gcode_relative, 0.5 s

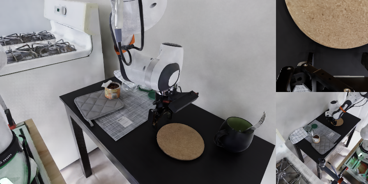R 532 -115 12, 4 -1 -100, -100 4 -4, 88. Camera 95 -427 499, 57 62 -53, 75 -66 3

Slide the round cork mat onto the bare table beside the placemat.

G91 G1 X1.0 Y4.6 Z36.6 A-0.1 B-0.1 C0.0 S87.6
